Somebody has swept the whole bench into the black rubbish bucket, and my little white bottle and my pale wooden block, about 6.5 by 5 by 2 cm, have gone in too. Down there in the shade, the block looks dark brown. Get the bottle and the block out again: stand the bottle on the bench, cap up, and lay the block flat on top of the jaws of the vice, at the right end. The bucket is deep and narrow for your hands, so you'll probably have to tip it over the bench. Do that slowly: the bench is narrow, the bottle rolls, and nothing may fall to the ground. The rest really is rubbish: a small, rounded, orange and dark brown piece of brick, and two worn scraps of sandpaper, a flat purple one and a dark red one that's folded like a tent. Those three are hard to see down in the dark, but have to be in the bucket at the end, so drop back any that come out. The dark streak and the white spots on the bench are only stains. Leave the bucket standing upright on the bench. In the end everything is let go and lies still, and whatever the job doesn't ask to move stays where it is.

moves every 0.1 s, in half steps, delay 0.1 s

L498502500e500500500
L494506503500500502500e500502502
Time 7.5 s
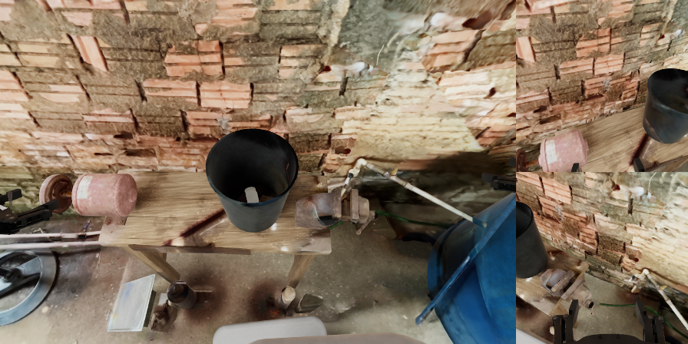C557 R616605326463560571589503545070e640607211 L405603308525558577595501469071e400599185

L489512507501498506500e500506502
L483516512501498508500e498508504
L481522514501498510500e499512506
L477528518503498512500e499514506
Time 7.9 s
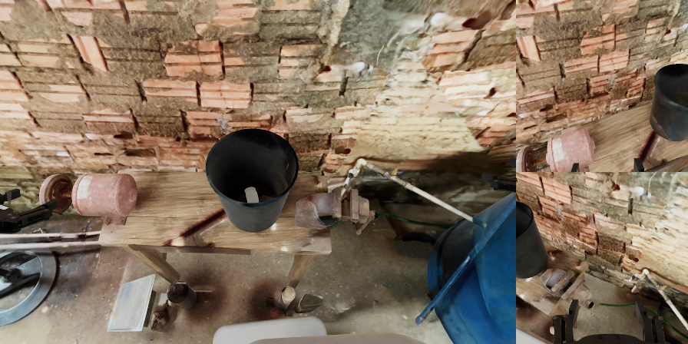C557 R616605326463560571589503545070e640607211 L401606310520560578595506471071e400601186

L474532520503498514500e499516508
L474538520501500516500e497518510
L474540524502500520500e497520514
L476544528502502522500e497522516
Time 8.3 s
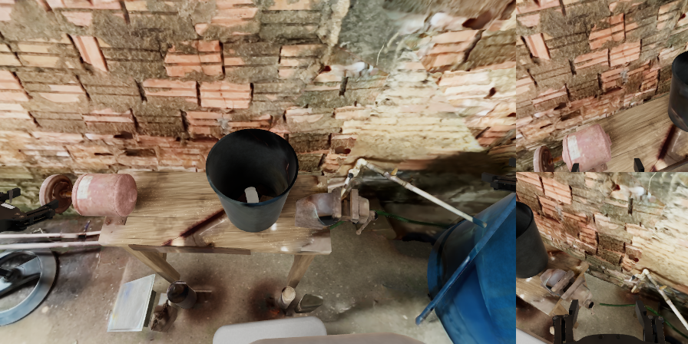C557 R616605326463560571589503545070e640607211 L395614315511560579594519472071e400604188

L479546530502504524500e498522518
L483546534502504526500e496522518
L487546535502506528500e496522522
L493546537501510530500e496522524
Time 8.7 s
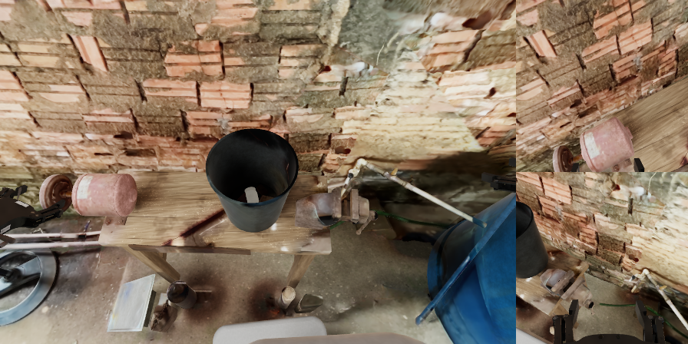C557 R616605326463560571589503545070e640607211 L390622320502561580589535470071e400608191

L501546540501512534500e496522526
L508546543501516536500e496522528
L518544545501520536500e496520528
L526540544501522538500e497518530
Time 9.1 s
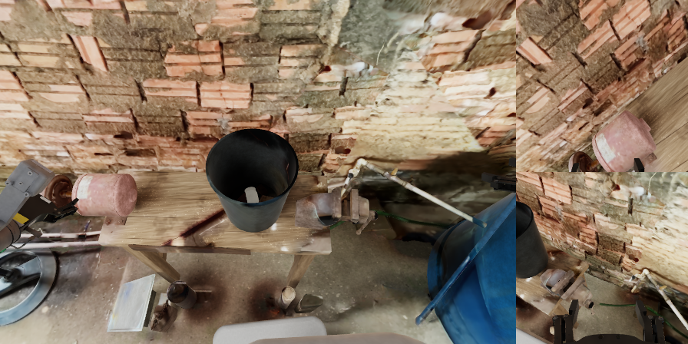C557 R616605326463560571589503545070e640607211 L391633329494559580570560461071e399613197

L532538545501524540500e497518530
L544538546501528540500e497516532
L550536546502530542500e497514534
L558536543502532544500e497512534
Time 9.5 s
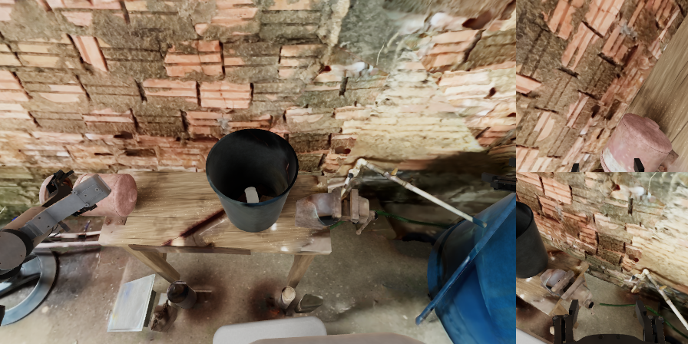C557 R616605326463560571589503545070e640607211 L397640337491556582544576453071e398616202

L566534540502536546500e497510534
L571534536500538546500e495508535
L575536532500538546500e495504537
L579536527500540546500e495502535
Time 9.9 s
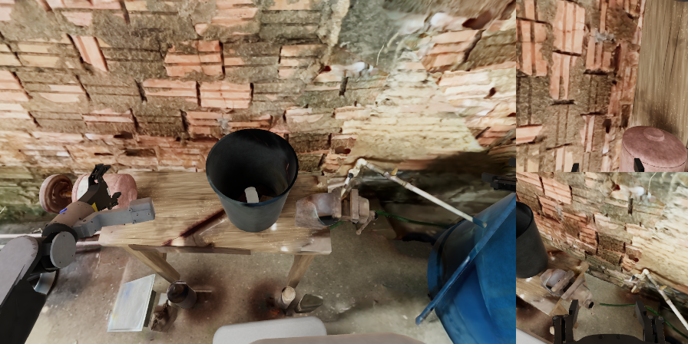C557 R616605326463560571589503545070e640607211 L410647345493553585502585447071e397618209

L580538521500540546500e497502534
L578540515500540546500e497500532
L577542509498542544500e497496530
L572544502498542544500e497494530
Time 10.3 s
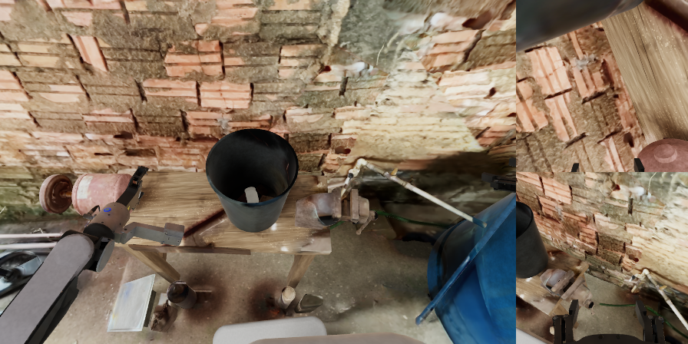C557 R616605326463560571589503545070e640607211 L426656349501552585458578453071e397618215

L564544498498540546500e496494528
L560548493498538544500e496494526
L551546490498536542500e496492524
L543546484496534543500e496490522
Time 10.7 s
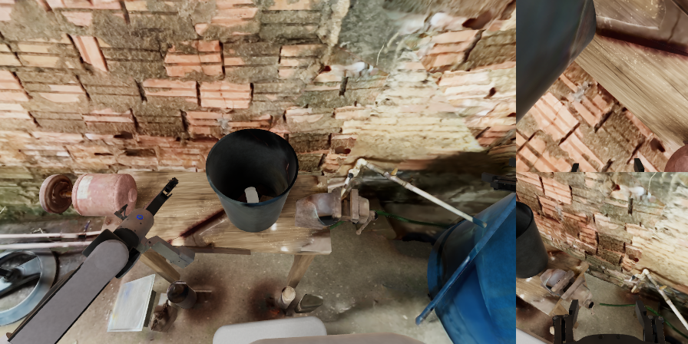C557 R616605326463560571589503545070e640607211 L440667347508555583420554472071e396617222

L537544483496534541500e496490520
L528542481497532536500e498490518
L521540482497528534500e497488516
L514540481497524532500e497490516
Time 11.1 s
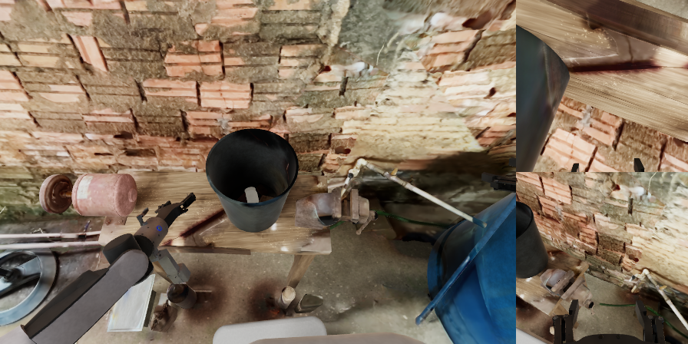C557 R616605326463560571589503545070e640607211 L446674344510559580406531489071e396615225

L511534483497522530500e497490514
L507530483496520528500e499490512
L503524488498518524500e499492510
L499522488498514518500e499492506
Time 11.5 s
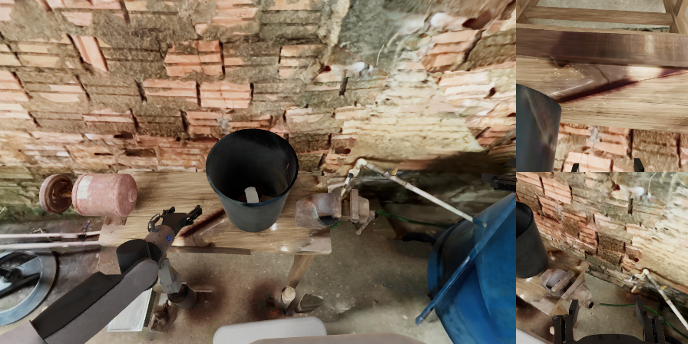C557 R616605326463560571589503545070e640607211 L448682340510563577400508506071e395614228

L497518490499510514500e498494504
L497512494499508512500e498496504
L500508496499506506500e500498502
Le500498500
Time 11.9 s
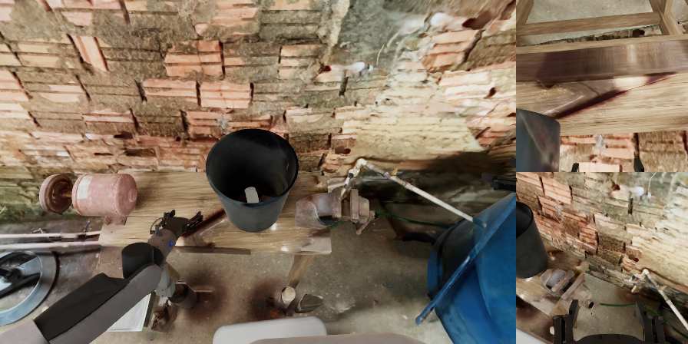C557 R616605326463560571589503545070e640607211 L448685339509564576401501511071e395613229

hold
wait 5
Re500500500
R496502502500500502500e500504504
R493504507500498504500e501508508
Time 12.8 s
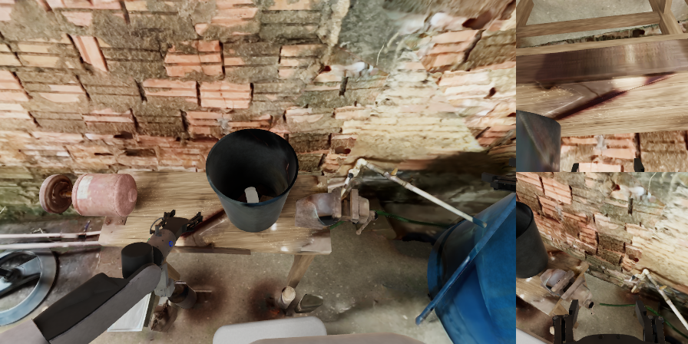C557 R616606326463560571589503545070e640607211 L448685339509564576401500512071e395613229

R489506511501496508500e501512512
R485506513501494510500e499516516
R481508518501494510500e500518520
R478508522503494512500e500520522
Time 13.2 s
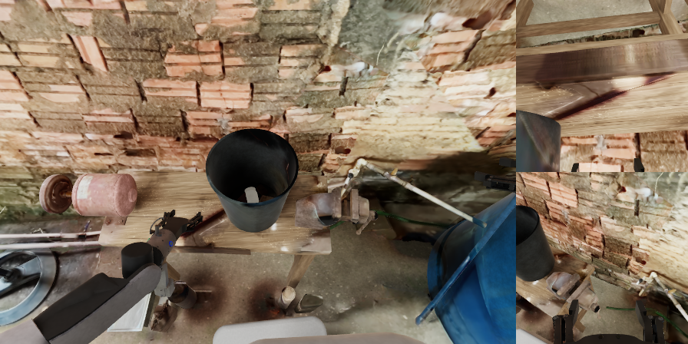C557 R613608329456557570587509548070e640610214 L448685339509564576401500512071e395613229

R472508525503492514500e498522526
R466508525501490514500e499522532
R462504527503488514500e499522536
R458502530503488514500e499520540
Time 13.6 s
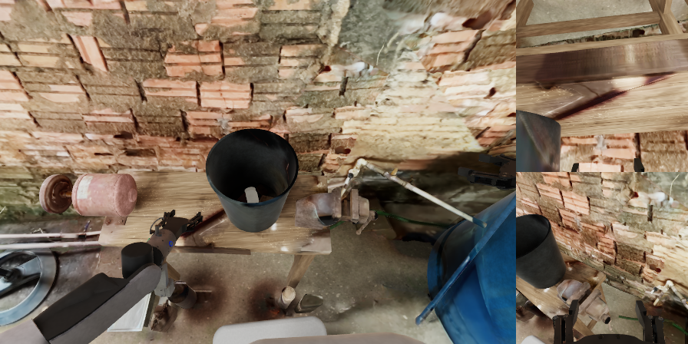C557 R606610334447552567583516553070e640614220 L448685339509564576401500512071e395613229

R455504532501488512500e498518542
R449502535503486512500e498516546
R447498535503486512500e498512548
R445498533503484510500e496508551
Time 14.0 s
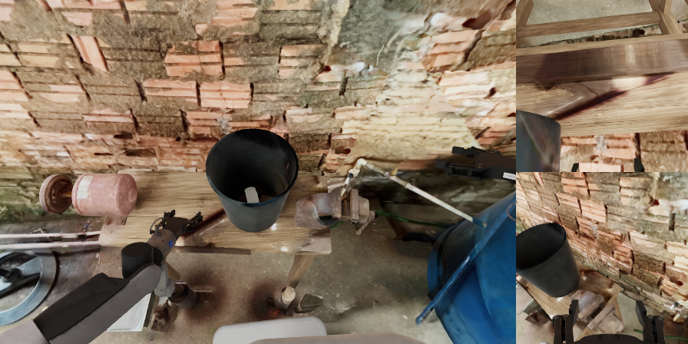C557 R596612340436547561576523561070e639617229 L448685339509564576401500512071e395613229

R443494533503484508500e497504552
R444494531503486506500e497500552
R444492531502486504500e496496551
R446494529502486502500e496490551
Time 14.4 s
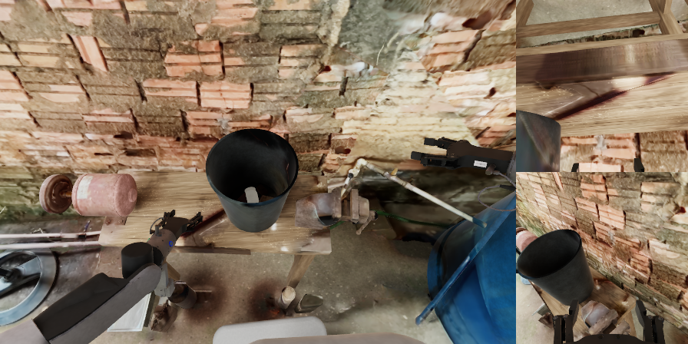C557 R586613345429543555569526568070e639618237 L448685339509564576401500512071e395613229

R450492528502486502500e498486548
R454492526502486500500e498482546
R460492524502488498500e498480544
R464490523502490496500e498478540
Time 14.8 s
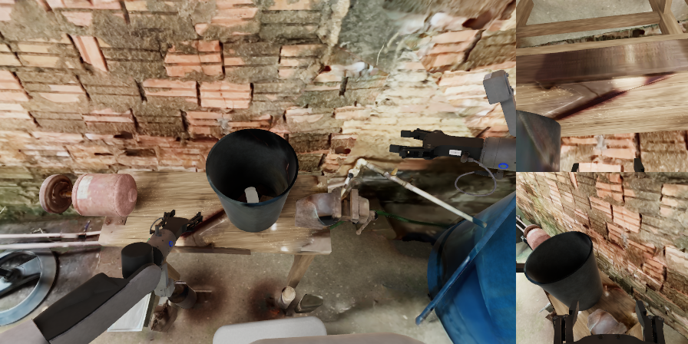C557 R575613351423543547561526575070e638615247 L448685339509564576401500512071e395613229

R470492523502492496500e499474536
R476492522501494494500e499472532
R484494521501494492500e498472528
R488492519503496494500e500472524
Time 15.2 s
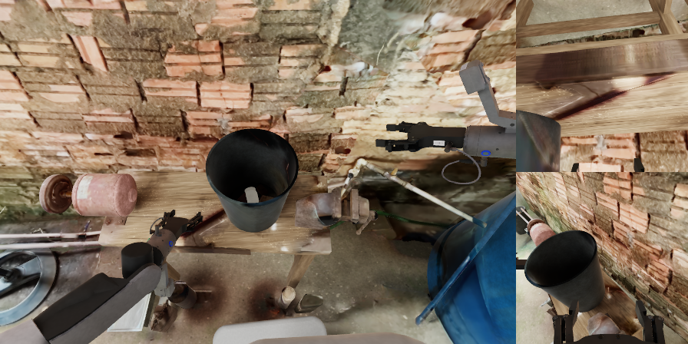C557 R570613354422546543558524578070e638611253 L448685339509564576401500512071e395613229

R494492519503498494500e500474518
R497496516501498494500e499474516
R499496516501498494500e499476514
R503494514501500494500e499478512
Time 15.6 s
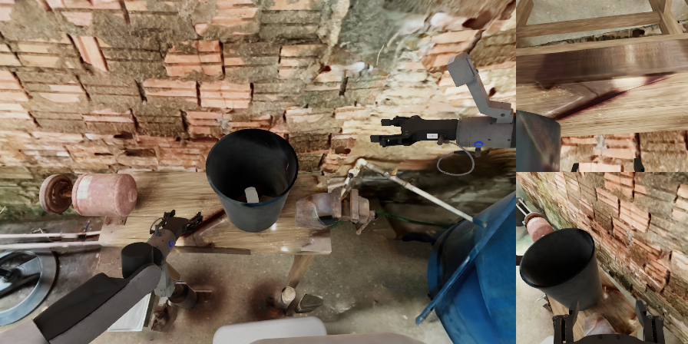C557 R568613358424549542557521579070e638606257 L448685339509564576401500512071e395613229

R505494512501500494500e501480508
R507496509e501482506
R507496509502500496500e500486504
R505496508e500490504
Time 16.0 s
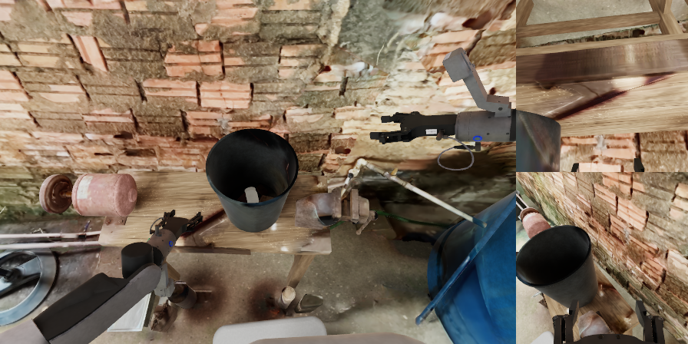C557 R569613360426552542558519580070e638603258 L448685339509564576401500512071e395613229

R504496504e500494502
Re500498500
hold
hold
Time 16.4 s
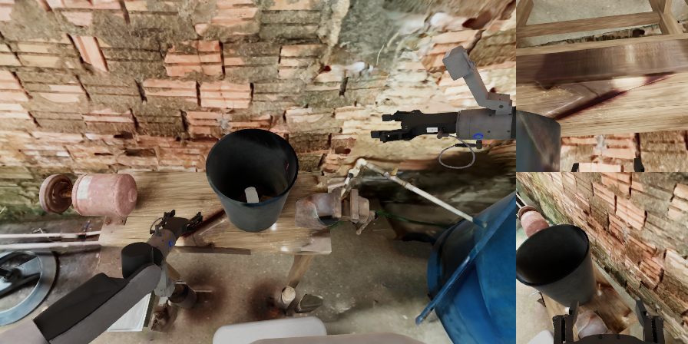C557 R569613360426552542558518580070e638602259 L448685339509564576401500512071e395613229

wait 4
R494502503e498500504
R480504506496500502500e495502512
R459510510495496506500e488504523
R437514514493494509500e483504536
R419518517491494509500e476500544
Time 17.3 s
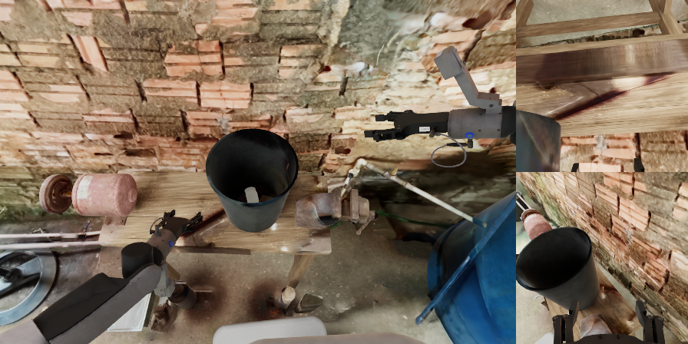C557 R564614362424551540556522580070e636602262 L448685339509564576401500512071e395613229

R401520517489492507500e469496555
R389522514488490505500e463490561
R382524510488490501500e457482564
R382526510488490497500e452472566
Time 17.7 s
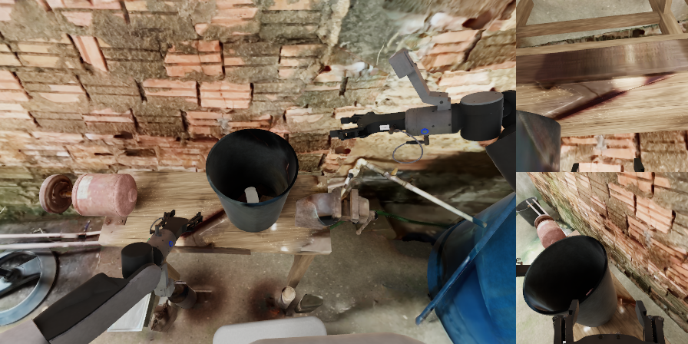C557 R545620365420550532551532580070e630601272 L448685339509564576401500512071e395613229

R384530508489492491500e446460567
R392532507491494485500e443450561
R406534504492496481500e441442555
R426532508496498476500e440436547
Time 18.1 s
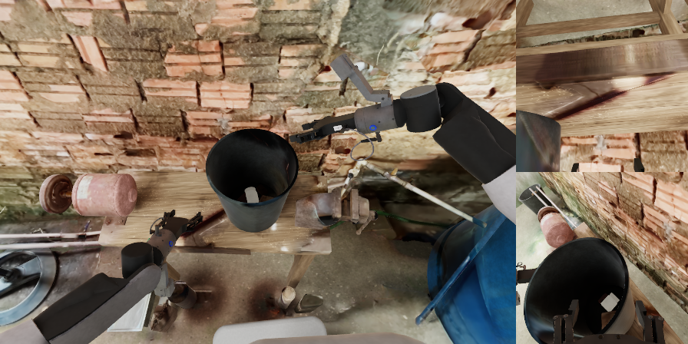C557 R521628367423559523551536578070e618591286 L448685339509564576401500512071e395613229

R447532515500500472500e439432539
R466526521503504470500e440430531
R482520526505508469500e444432523
R496512528506508471500e449436514
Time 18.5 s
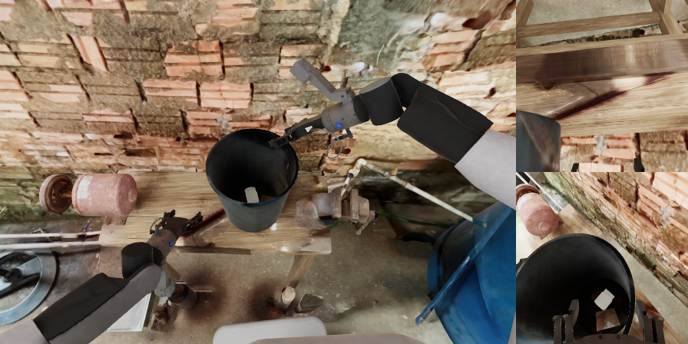C557 R514634370435572524558527577070e608581292 L448685339509564576401500512071e395613229

R509506529508508473500e455442508
R515500529508508477500e464452503
R514496523507506483500e472464500
R509496513505504490500e484476499
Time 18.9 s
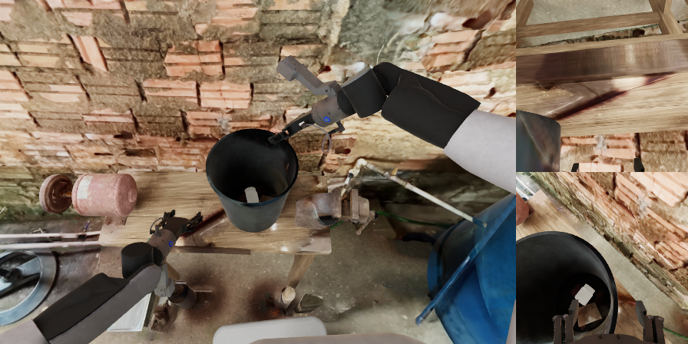C557 R515636375449580531566514574070e600571294 L448685339509564576401500512071e395613229

R505496506503502494500e492488499
hold
hold
hold
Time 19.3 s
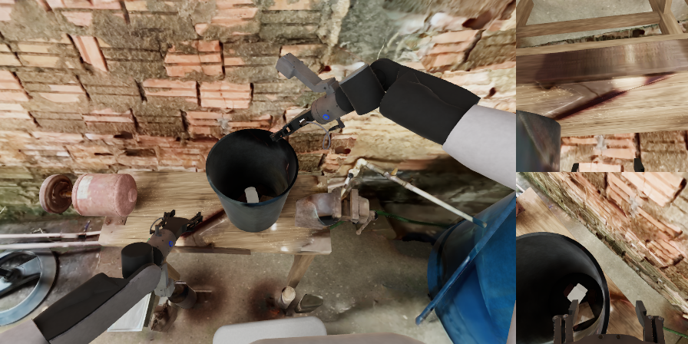C557 R516635377452582533568510573070e598569294 L448685339509564576401500512071e395613229

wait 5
R494522501500500500485
R490542501500500500485
R492540499498500500490
R496534498498500500489
R496530502500500502491
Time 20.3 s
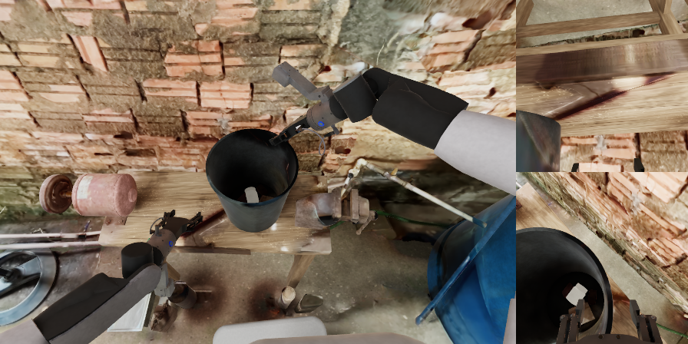C557 R515641376452582533568510573052e597571295 L448685339509564576401500512071e395613229

R500532502500500500494
R502522502
R500516502500500500493
R500516502500500500493
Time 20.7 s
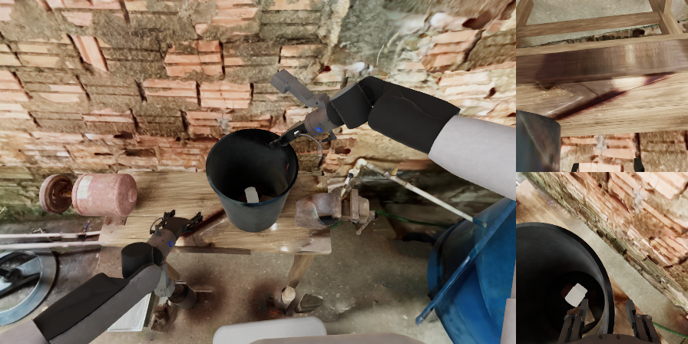C557 R514646376452582533568511573044e597573296 L448685339509564576401500512071e395613229

R502516502500500500495
R502514502
R502512502
R502514502
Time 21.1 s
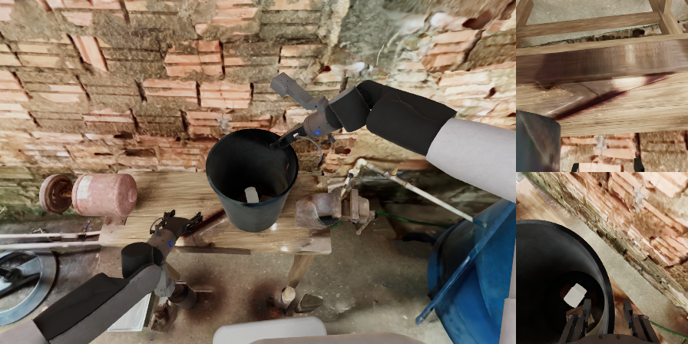C557 R514648376452582532567511573040e597573296 L448685339509564576401500512071e395613229

R502514502
R502512502
R502506502500500500460
R502502502500500500460
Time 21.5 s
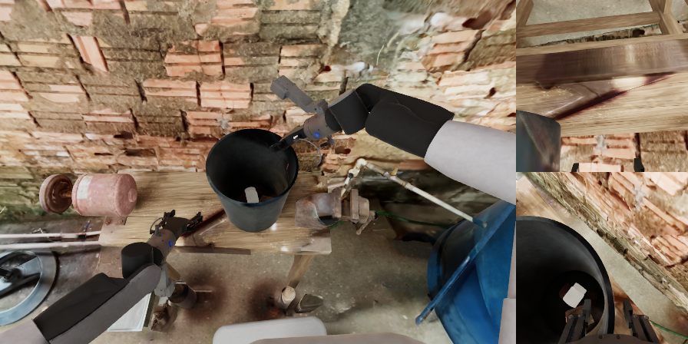C557 R514650376452582532567511573026e597574296 L448685339509564576401500512071e395613229

R500502502500502500474
R500502502500500500492
R500500502500500500494
R500500502500500500494
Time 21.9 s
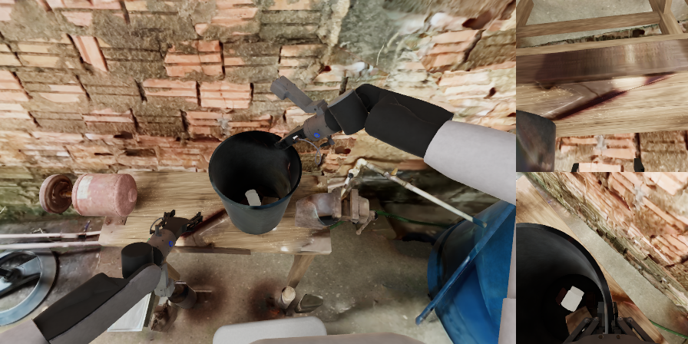C557 R514650376452582532567511573006e597574296 L448685339509564576401500512071e395613229

R500500502500502500494
hold
hold
hold
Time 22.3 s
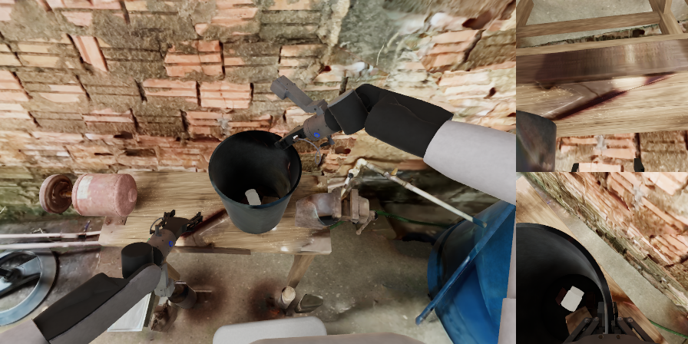C557 R514650377452582533568511573006e596574296 L448685339509564576401500512071e395613229

hold
R490472501506496495495
R480444502511492491495
R478446504511492493495
R462448507517488492494
R448450505523482486494
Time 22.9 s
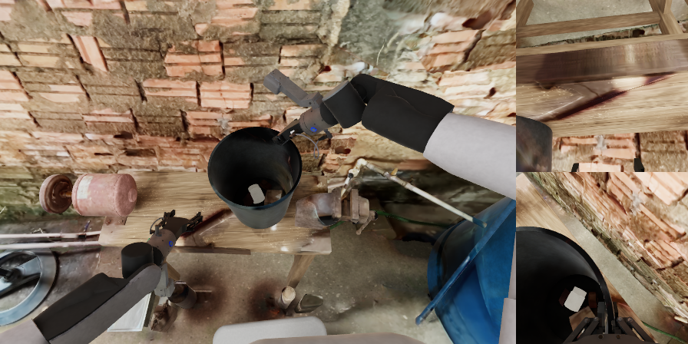C557 R511643377457583536564500577006e593570296 L448685339509564576401500512071e395613229

R432444504527478484494
R430444504525478486494
R454460504515486493494
R454462506517486492494
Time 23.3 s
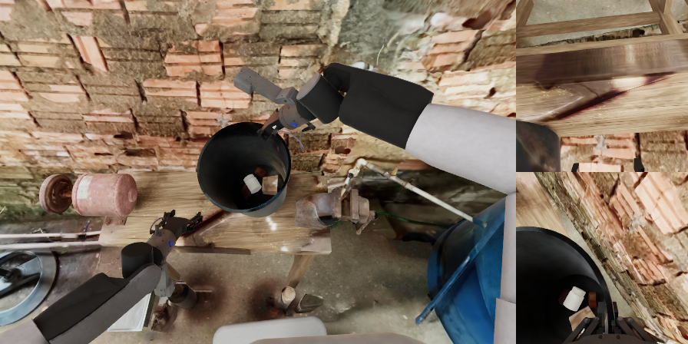C557 R500635377460581542552482583006e585565297 L448685339509564576401500512071e395613229

R444460507523480490494
R452464502518486494494
R454464504518486494494
R446458507523482492494
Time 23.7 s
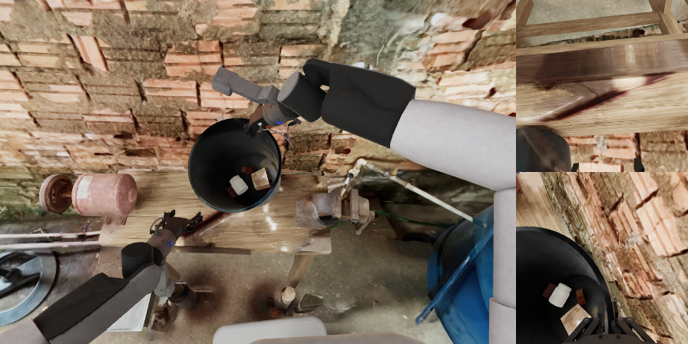C557 R492631378461578548542468585006e579562296 L448685339509564576401500512071e395613229

R452462502518486494494
R454462502518484494494
R446456505526480494494
R456460504520486496494
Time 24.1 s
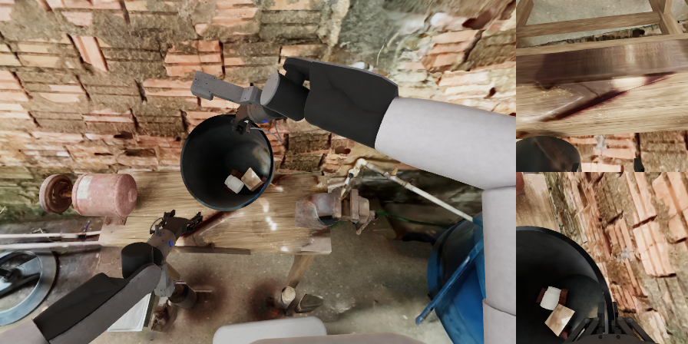C557 R482625378458573554528455584006e573560296 L448685339509564576401500512071e395613229

R454476500520486496494
R446486503528482496494
R434496498532478495494
R435512492530478493494
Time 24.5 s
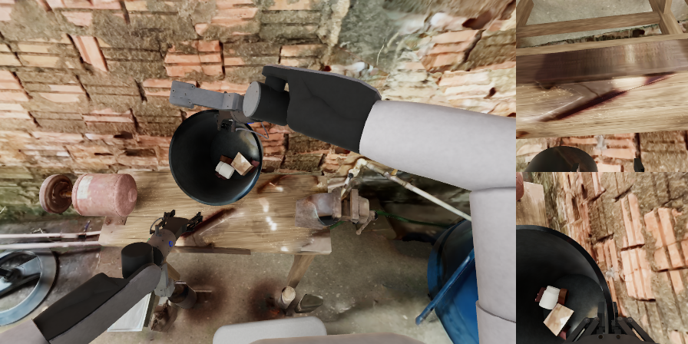C557 R471623378454565560517439578006e568560296 L448685339509564576401500512071e395613229

R437518491530478495494e477530512
R439516493530478497494e481536514
R441518491530480499494 L499512510516500499500
R441518491532482499495 L500524520530500497500
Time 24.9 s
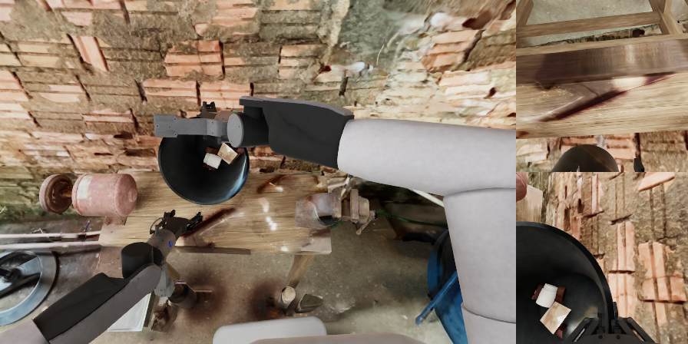C557 R459627377446552566504423564006e562566297 L447683341509559580401499512071e396614229

R447524493532482499495 L501546514530500495500
R449528492532482501495e479552512 L501548514530500495500
R460532498532486503495e483562514 L501548514528498496500
R470534497526490504494 L503544512524498496500
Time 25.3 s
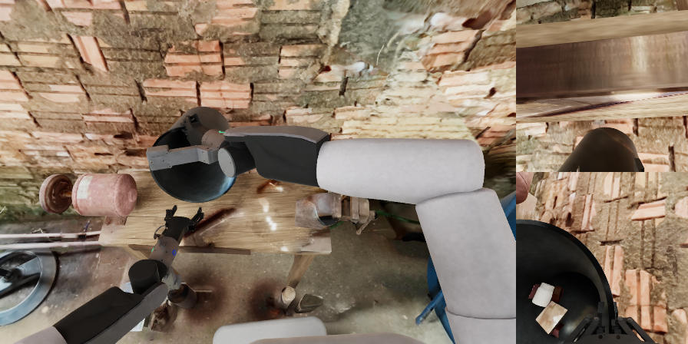C557 R451632376439538569497411546006e558573299 L447689345511541591401499512071e398620229

R476532496520492502494 L503536510520500496500
R482522500518494502494 L501532510514500497500
R484512501516496503494e499546506 L501528510510500499500
R488508503512498503494e505544506 L503522510510500499500
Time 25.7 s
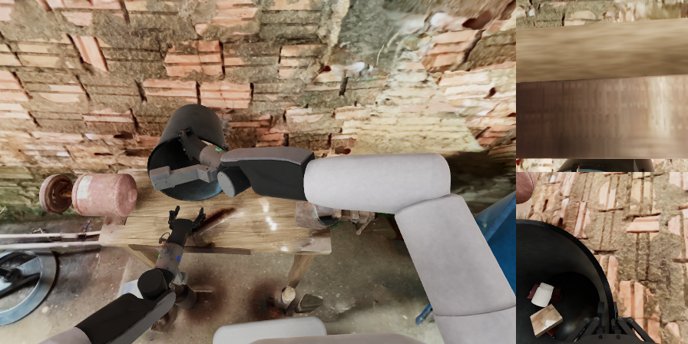C557 R446639375434528570495406533006e555581300 L447695348511527596401500512071e402628231

R492506505506500505494 L503518508508500499500
R497502506508500503494 L504518504506500499500
R494496505510498501494 L504514504506500497500
R492496503508496501494e504524502 L504514504
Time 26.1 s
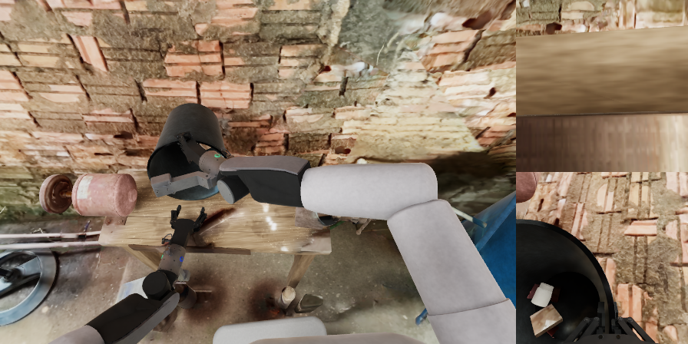C557 R445642375433523571496404528006e554588300 L447698349511521597401499511071e406633232

R492496503508498503494e508528503 L502512504504500500500
R499498506504500504494 L502510504
R501496506506500501494 L502510502504500500500
R499488506 L502506500
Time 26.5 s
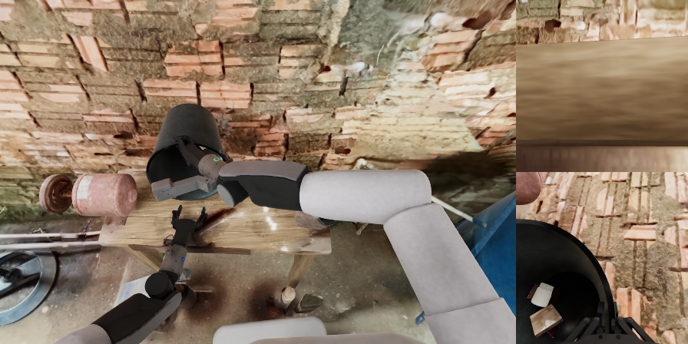C557 R443643375432521570496403525006e555592301 L447700351511517598401499511071e408635233

R499488506e504510502 L504506498
R498488504e504508502 L504502498
R501488506
R503488508
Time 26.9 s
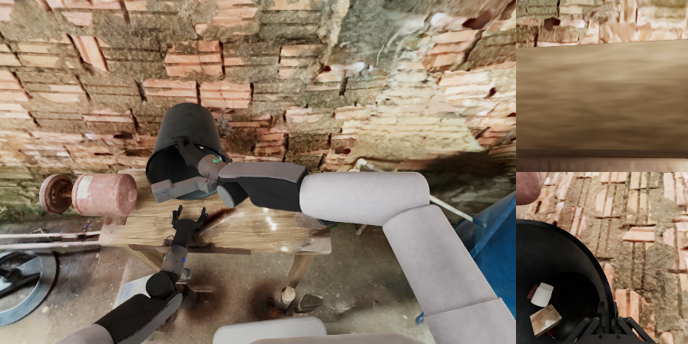C557 R443644374432520570496403524006e555593301 L447700351511517598401499511071e408636233

R501488506
R500492504
R500494502
R500496502
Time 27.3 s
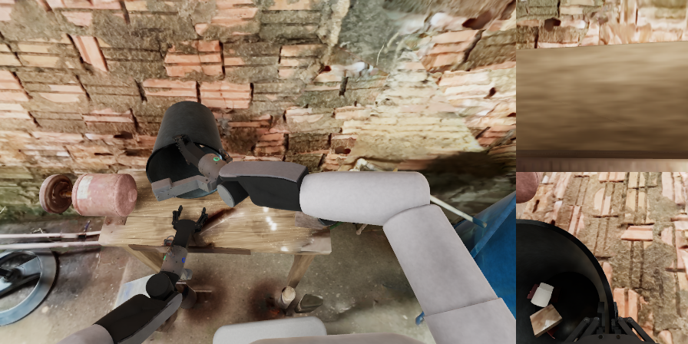C557 R443642375432519570496403523006e555593301 L448700350511517598401499511071e408636233

hold
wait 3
R502510482506500501494
R505518465510500503494
R504532455510498501494
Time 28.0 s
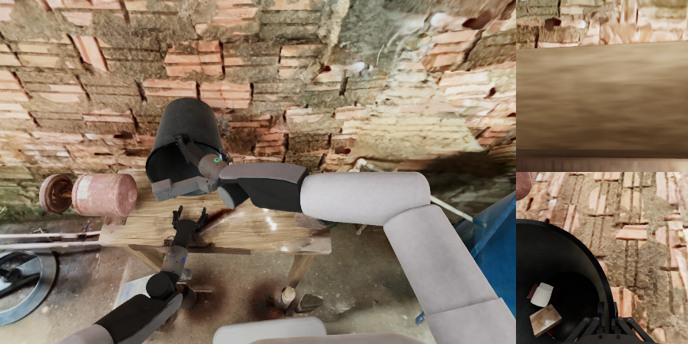C557 R444641374432515572498402519006e555594301 L448700350511517598401499511071e408636233

R504534455510498499494
R505524465508500499494e514536499
R503518470506500499494e516536499
R504514474504500504494
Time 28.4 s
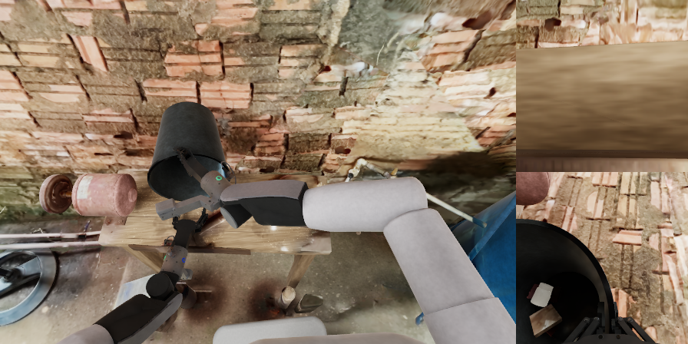C557 R445645366432508573498401510006e557599301 L448700350511517598401499511071e408636233

R502510472506500501494
R500508474508500501494
R500508476508498501494
R500508474508498499494
